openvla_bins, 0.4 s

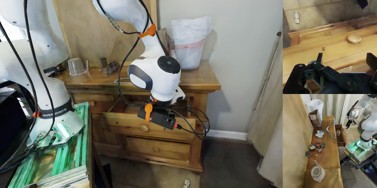R 74 127 665, -2 63 78, -92 -31 23, 88. Camera 347, -11 -88 -46

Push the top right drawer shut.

138 178 171 172 122 133 255
